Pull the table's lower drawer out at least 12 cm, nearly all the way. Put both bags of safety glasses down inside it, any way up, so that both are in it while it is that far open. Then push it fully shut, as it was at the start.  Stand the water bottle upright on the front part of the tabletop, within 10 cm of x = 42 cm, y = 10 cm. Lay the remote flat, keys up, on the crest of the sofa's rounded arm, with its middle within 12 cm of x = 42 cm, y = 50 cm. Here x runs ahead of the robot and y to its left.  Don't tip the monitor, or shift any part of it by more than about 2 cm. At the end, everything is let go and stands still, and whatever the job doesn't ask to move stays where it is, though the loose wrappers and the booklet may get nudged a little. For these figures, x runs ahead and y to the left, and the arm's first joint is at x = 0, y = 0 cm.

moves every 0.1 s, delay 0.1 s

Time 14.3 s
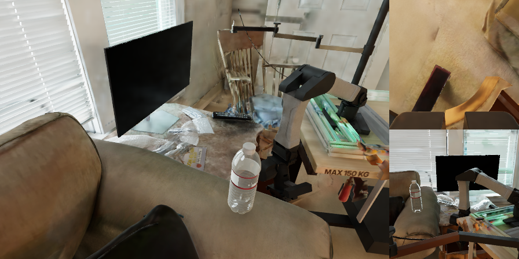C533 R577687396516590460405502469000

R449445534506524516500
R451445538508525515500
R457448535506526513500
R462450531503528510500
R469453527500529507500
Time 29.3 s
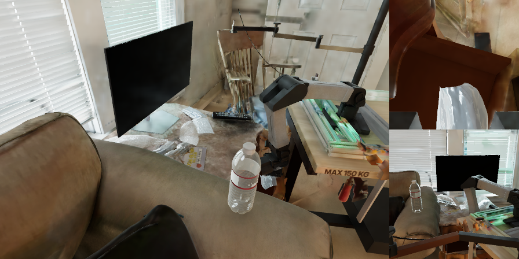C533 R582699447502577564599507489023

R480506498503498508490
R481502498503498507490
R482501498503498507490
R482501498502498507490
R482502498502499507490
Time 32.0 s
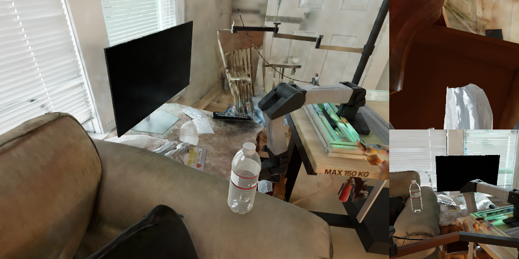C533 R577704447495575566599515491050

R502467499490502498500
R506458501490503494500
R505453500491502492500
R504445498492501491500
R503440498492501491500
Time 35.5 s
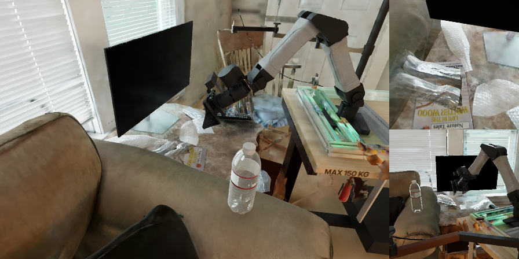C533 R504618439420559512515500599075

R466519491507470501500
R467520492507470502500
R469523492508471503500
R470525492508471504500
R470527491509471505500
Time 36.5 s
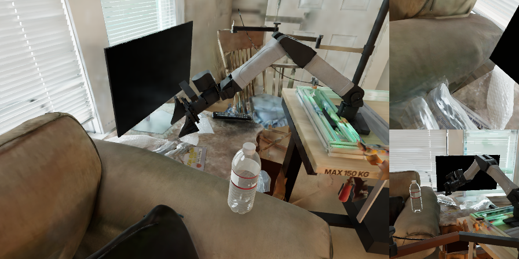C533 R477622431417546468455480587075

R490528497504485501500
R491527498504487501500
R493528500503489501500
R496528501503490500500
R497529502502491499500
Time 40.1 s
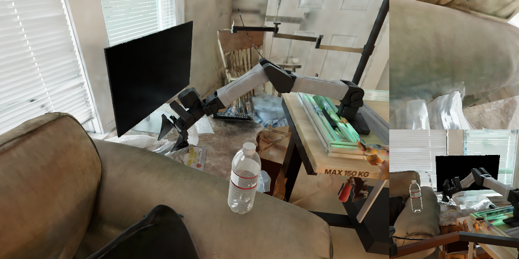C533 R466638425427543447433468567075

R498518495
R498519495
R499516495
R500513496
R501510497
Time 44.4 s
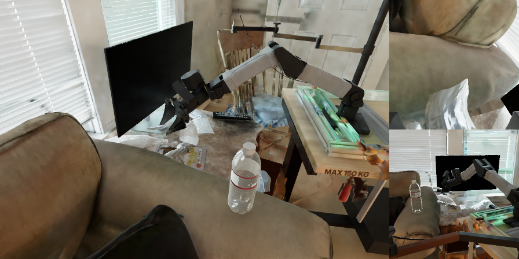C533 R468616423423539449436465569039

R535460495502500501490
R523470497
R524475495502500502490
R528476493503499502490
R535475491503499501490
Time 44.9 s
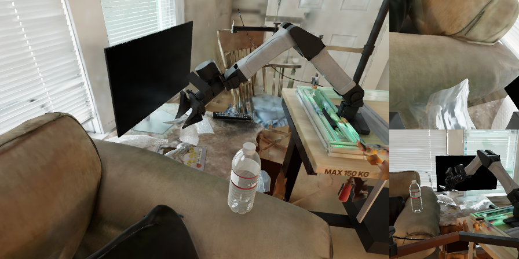C533 R484612424426544449434469569039

R522470491503499504490
R521469491503499504490
R525473491503499503490
R533478491503499501490
R522478492503499502490
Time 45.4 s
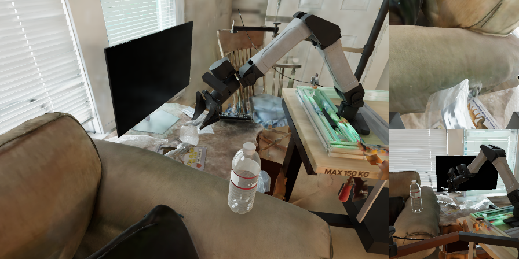C533 R499611421430550450432472568039

R521481490503499502490
R525484489503499502490
R533489487503499500490
R521486489
R519487487502499502490
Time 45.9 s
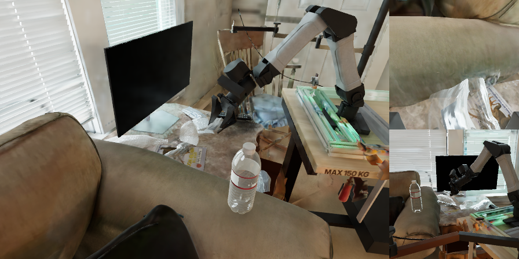C533 R514613417434556450429475566039

R522489487502500502490
R529493483502500500490
R519490486
R518491486501501501490
R520492487501502501490
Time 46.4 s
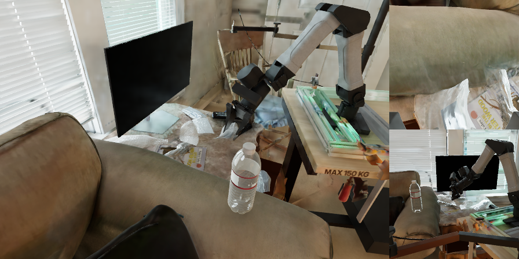C533 R526616412438562451426477563039

R527495483501501499490
R518493486
R517494487500501501490
R520496487500502500490
R527500483501501499490
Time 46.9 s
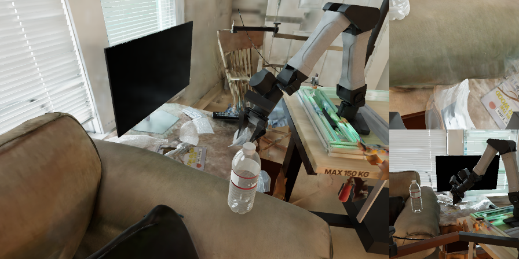C533 R539620407442566452425480563039

R518496485
R514502488500501500490
R512508489500501500490
R517516487500501498490
R513513489
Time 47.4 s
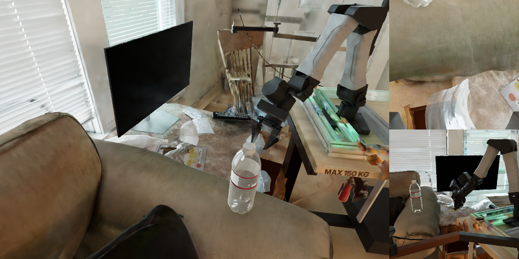C533 R549626402446570453423482562039

R509523492500499496490
R505533495500498496490
R506542494500496495490
R507532495500497495490
R505531494499496496490
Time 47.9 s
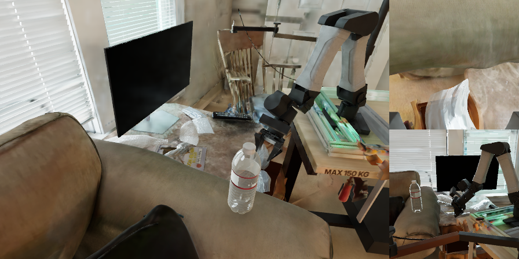C533 R554638401450573453422486561039

R499531492498495498490
R500540492498494496490
R498530493498494497490
R490525490497494500490
R482524488496493502490
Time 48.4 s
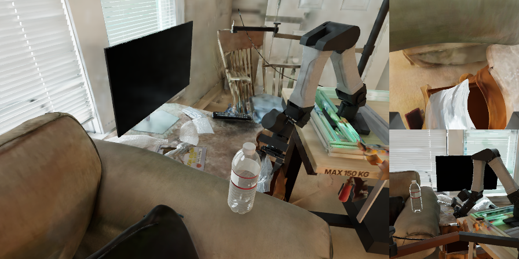C533 R560654401459578452419493558038

R482533490497493501490
R487525493497495500490
R488526494497494501490
R484528493496494502490
R483536493497493502490
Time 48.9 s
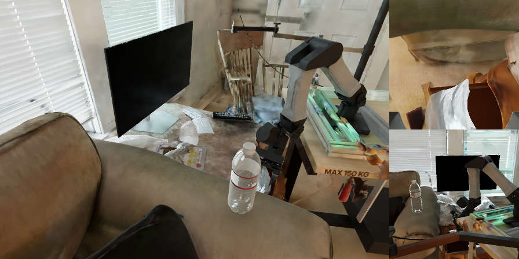C533 R560667400465578449416497553038

R487526495498494501490
R487525495497489507490
R484528494496484513490
R486526495497486512490
R493529497498484511490
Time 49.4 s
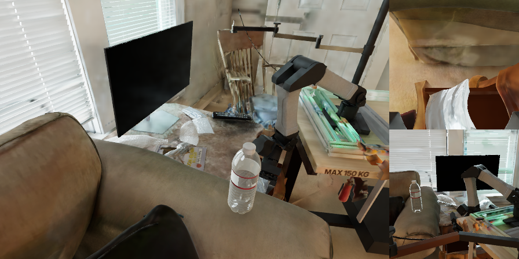C533 R558679399466576444411495546038

R489527495498483512490
R485521495498486512490
R487517496498488511490
R486515495497489510490
R486511495497491508490
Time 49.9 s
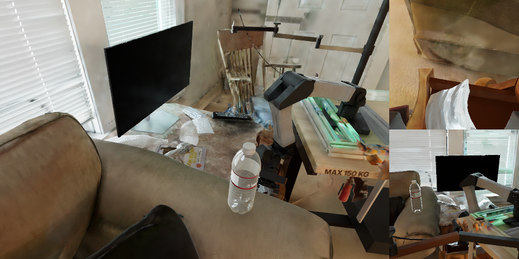C533 R560690400470573439406487531038

R487510496497494507490
R487509495497495507490
R487510495497496507490
R489508497497497505490
R489507497497498505490
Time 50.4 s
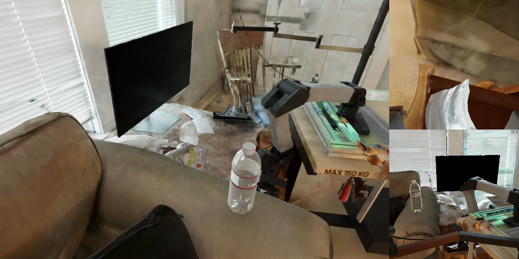C533 R559696399470570435405483525038

R488506497497498505490
R488507496497498505490
R489508496497497505490
R489507497498498505490
R489504497498498504490
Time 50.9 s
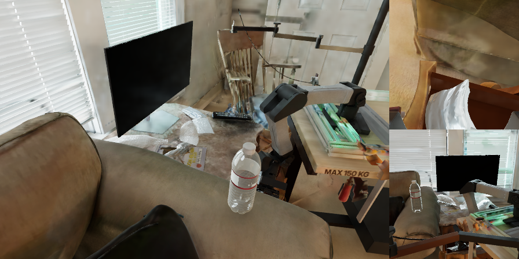C533 R559699399470569434405481524038

R488501497498498504490
R487500497498498504490
R488500497498499504490
R488500498498499503490
R491500498
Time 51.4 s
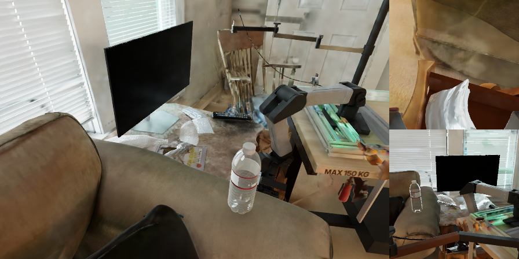C533 R558700398469568433405480524038

R495500499
hold
R502502500
hold
hold
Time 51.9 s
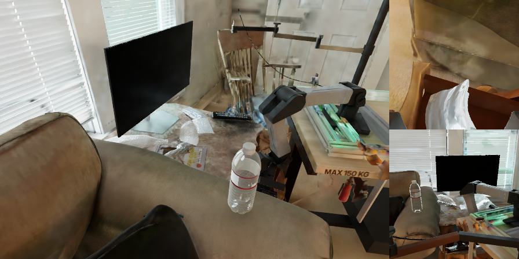C533 R557700398468566432405478523038

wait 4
R500500500500500500531
R500500500500500500531
R500499500500500500529
R500499500500500500509
hold
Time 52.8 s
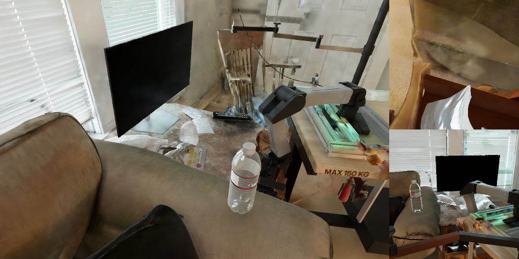C533 R556700398468566432405478523070

hold
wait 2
R500494500501500499500
R500488500502501497500
R499477500502501495500
R493465497502501496500
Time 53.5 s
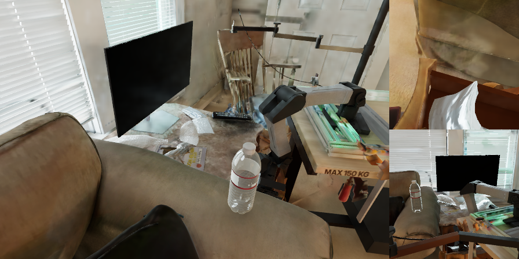C533 R560700399473569433404484523068

R488462494504500497500
R491466493506499495500
R500471493508498492500
R506473491510496491500
R504475490509496494500
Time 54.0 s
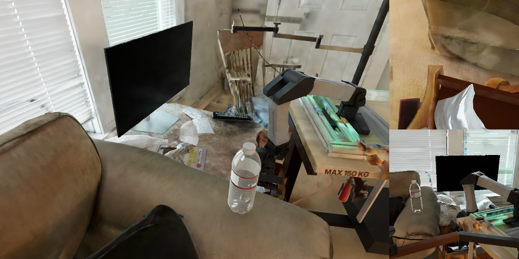C533 R561691399483576438403497522068

R497477491507496497500
R490483493504498501500
R485487493502499505500
R484488493501499506500
R485488493501499506500
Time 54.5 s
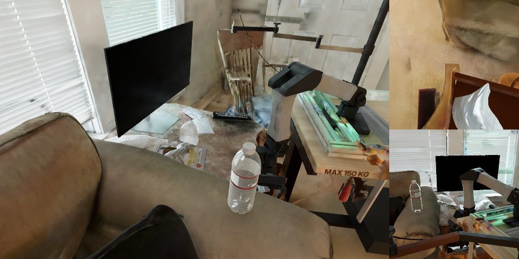C533 R567687399496583444402508519068

R485488492501499506500
R485488492501499506500
R487490493500499505500
R492494497500500503500
R496498499
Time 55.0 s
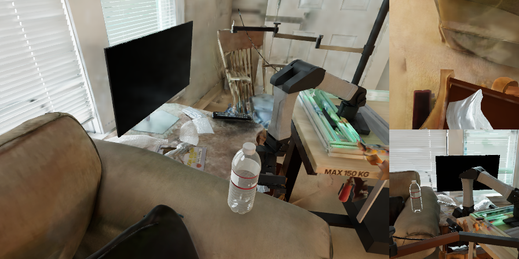C533 R564685397493583444402504518068

hold
hold
hold
R504500496501498500460
R509501494502496501460
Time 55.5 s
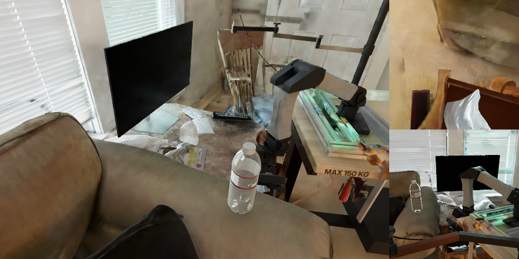C533 R563685397492583445402503518061

R520503487505492500460
R531506484508489500467
R540509482504492491489
R545512484499496482500
R540514487495501477500
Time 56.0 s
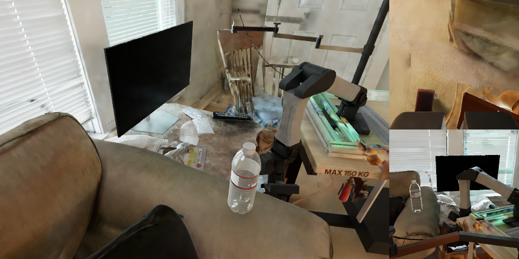C533 R571685389500586448400503506000

R534517485492503477500
R533530490493503481500
R536541497495501483500
R532546503498500487500
R524544506499499490500
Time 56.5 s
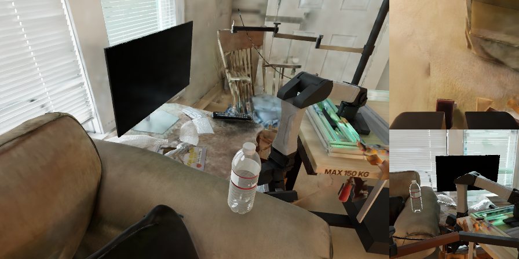C533 R575690383512581442402518506000

R506531511502499500500
R493520516505499507500
R483514524509498514500
R477514530513498517500
R468513535516498522500
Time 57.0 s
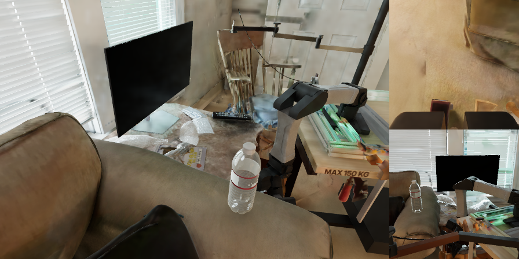C533 R575698383511581442401516504000

R458513541519498527500
R453512544520499529500
R449511545520499530500
R455511543519499527500
R463511541518499523500
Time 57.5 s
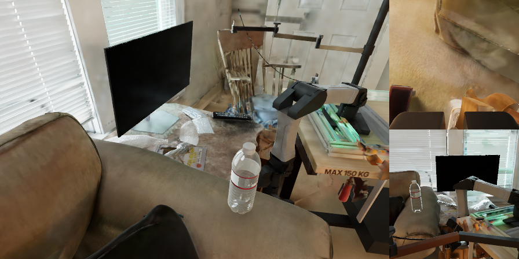C533 R559699389484587453402482500000

R473511536516499517500
R478511533514500513500
R479510532512501511500
R479510532511502510500
R484510530510503508500
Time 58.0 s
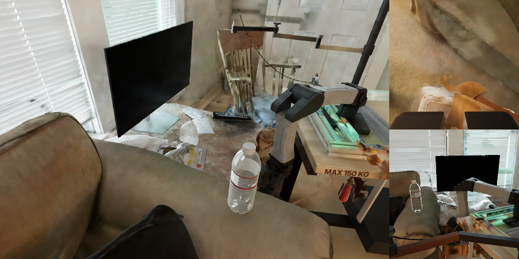C533 R550699394469587461407464493000

R485510529510503507500
R486510528509503507500
R486510528509503507500
R488510527508503505500
R489510526508503505500
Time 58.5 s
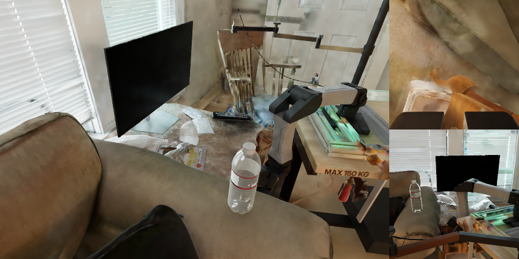C533 R545699396463586464410457490000

R490510526508503505500
R489510526508503506500
R489510526507503506500
R491510525507503504500
R494510524506504502500
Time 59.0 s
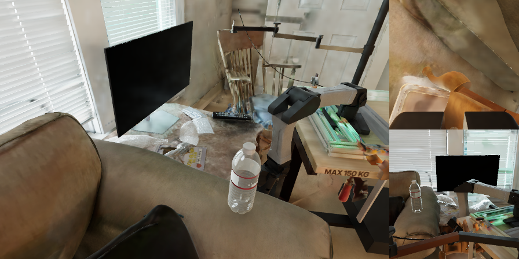C533 R542700398459584466413453488000

R497510522506504502500
R498510522505504501500
R498510522505504501500
R498510522505504501500
R498510521505504501500
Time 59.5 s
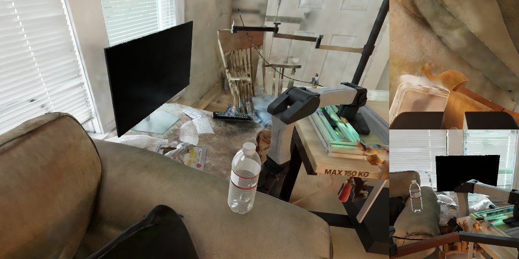C533 R542700398458584466413452488000

R498510521505504501500
R503507519504505499500
R509505518503505497500
R521499514501507492500
R533493511499508487500
R536478509495511483500
R530463503491513483500
R521451501487516483500
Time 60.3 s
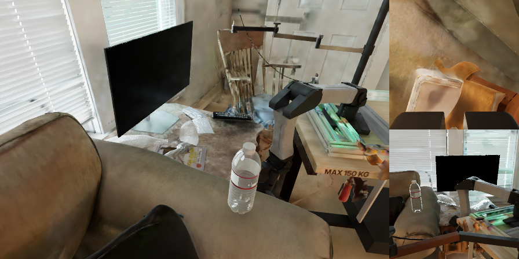C533 R549696403465589471408462493000

R518446501484517483500
R520446502483518482500
R524448502483518480500
R524446497483516482500
R521442493483516486500
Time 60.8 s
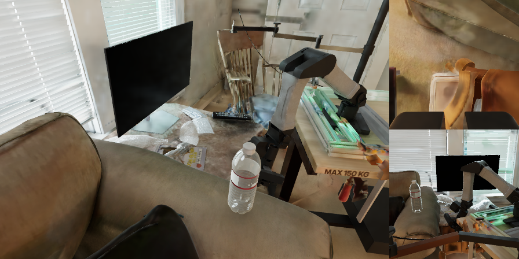C533 R552672405474591466404479518000

R516437487483514490500
R514436484483514492500
R513436484484513493500
R515438485484513493500
R515439484485513493500
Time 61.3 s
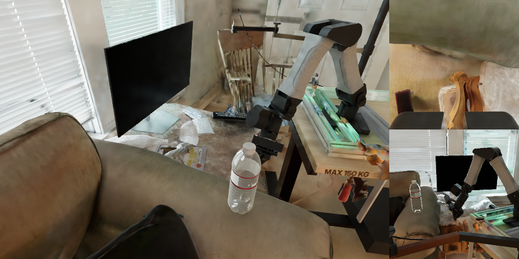C533 R551647401471586457407487536000

R515440483485513492500
R513442478485512493540
R507440472484512496540
R500437462483510500540
R499435456483508503540
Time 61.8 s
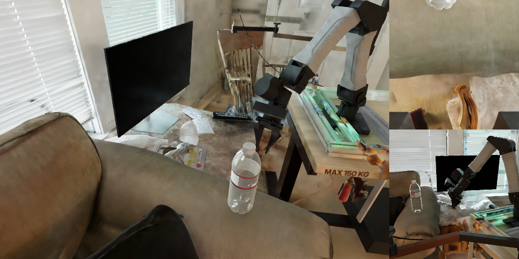C533 R551618396463578450416494554039

R499439453484507504525
R500443455485508504515
R498445456486508504500
R496444456486509504500
R494441456485509505500
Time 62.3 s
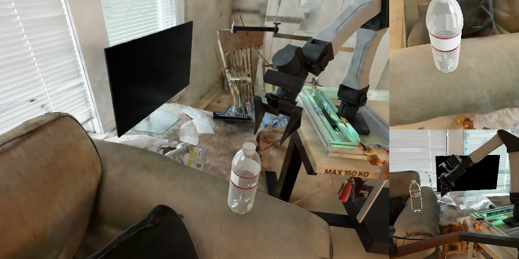C533 R547594378450564441421495561075

R494440456485509506500
R490448456485509506500
R486456455485509507500
R488478467489507503500
R492504480495505498500
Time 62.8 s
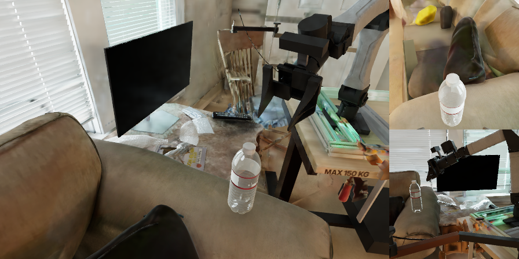C533 R541568360436541435428496569075

R495524489499503494500
R496526489500501494500
R497520487499500495500
R498517486499499496500
R499514486499499497500
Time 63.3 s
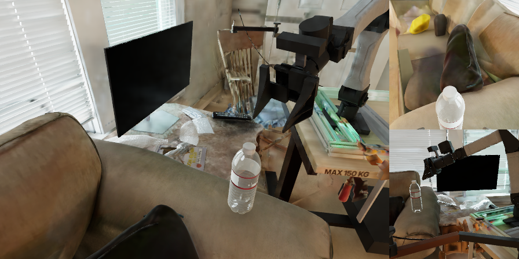C533 R537569357432539438432498573075

R502514488499498496500
R503514490499498496500
R503513491499498496500
R504514491500498496500
R504515491500498495500
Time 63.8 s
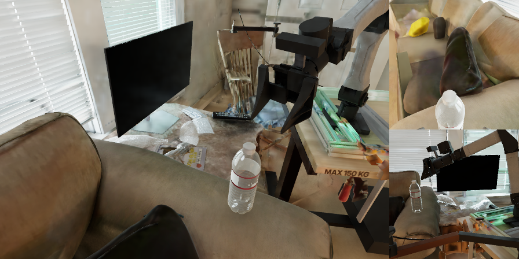C533 R536569356431537438432498574075

R504513492500498496500
R504508495500498497500
R502502497
R502500499
R502500499
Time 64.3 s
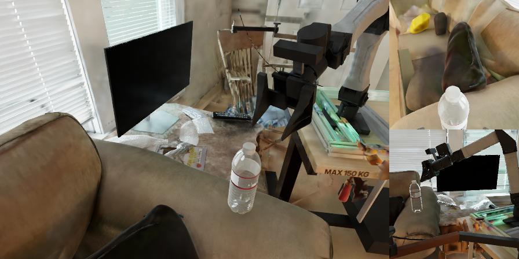C533 R537573355432540438432500574075

R502501499
hold
hold
hold
hold
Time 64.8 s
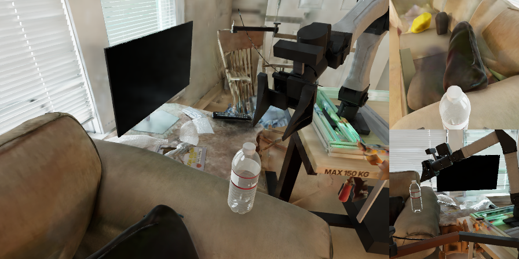C533 R537573354433540437432500573075

R496501496
R492502492
R484504484
R480507481
R484507485
R486508488
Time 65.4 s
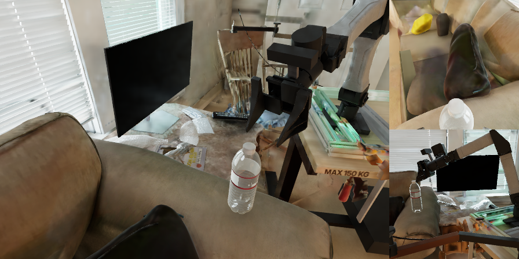C533 R532574349434540437431500572075

R486507490
R486506490
R490507493
R492507494
R492505495
